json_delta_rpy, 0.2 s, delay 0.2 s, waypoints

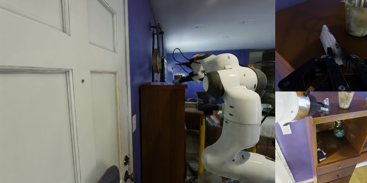R 626 342 24, 48 80 -35, 85 -53 -6, 20. Camera -625 97 100, 87 48 -13, 48 -88 -3

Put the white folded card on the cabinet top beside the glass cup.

{"arm": {"position": {"x": 0.2, "y": -0.7, "z": -0.3}, "rotation": {"roll": 0.4, "pitch": 0.2, "yaw": 0.0}, "grip": 0.55}}
